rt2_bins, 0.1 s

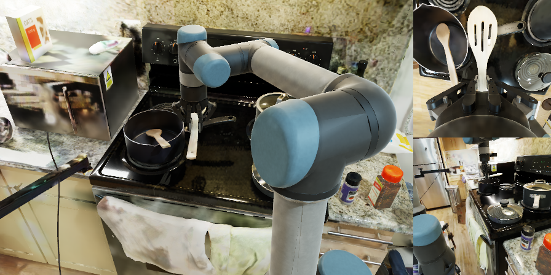R 371 422 182, -1 -1 -100, 18 -98 1, 19. Camera -450 209 806, 77 16 -62, 21 -98 0

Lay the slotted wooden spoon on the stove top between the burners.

0 123 109 124 128 127 118 254
